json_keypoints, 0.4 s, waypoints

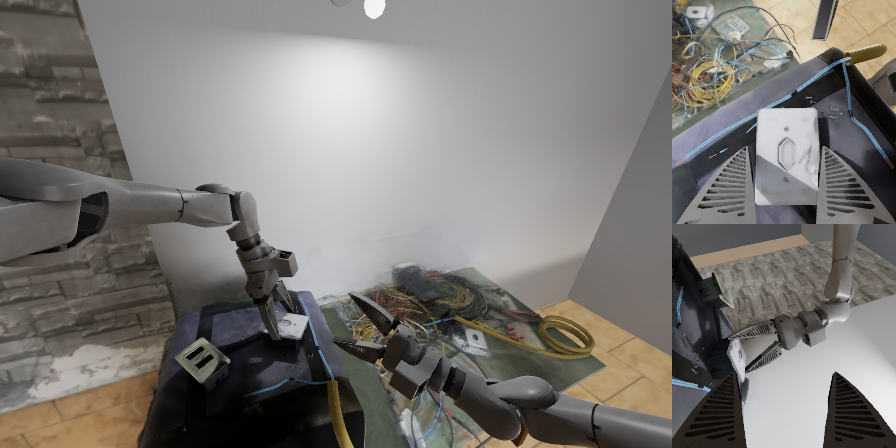R 384 -1 500, 52 84 16, 16 -28 95, 118. L 452 165 423, -5 -26 -96, -98 21 -1, 90. Base. Camera -111 24 969, 91 0 -41, 0 -100 1
{"right": {"points": [321.3, -101.2, 480.9, 372.5, 18.9, 435.0, 395.1, -20.1, 565.5]}, "left": {"points": [458.0, 195.9, 538.7, 398.5, 176.0, 422.6, 505.8, 153.5, 423.3]}, "base": [0.0, 0.0, 0.000]}

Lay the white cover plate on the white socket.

{"right": {"points": [321.3, -101.2, 480.9, 372.4, 19.2, 434.0, 395.2, -20.4, 566.3]}, "left": {"points": [452.7, 197.4, 567.0, 384.7, 179.4, 451.4, 507.1, 153.6, 451.1]}, "base": [-0.1, -0.1, 0.000]}
